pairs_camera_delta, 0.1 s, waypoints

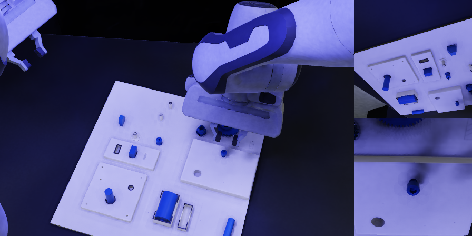R 103 42 989, -13 86 50, 96 24 -15, 25. L -279 -116 925, 56 74 36, 60 -67 43, 28. Camera 958, 0 -54 -84

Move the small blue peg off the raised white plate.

R: position x=+1 y=+27 z=+51 rotation rx=+0.0 ry=+0.1 rz=+0.1 grip=+2 | L: rotation rx=+0.1 ry=-0.1 rz=+0.1 grip=+2
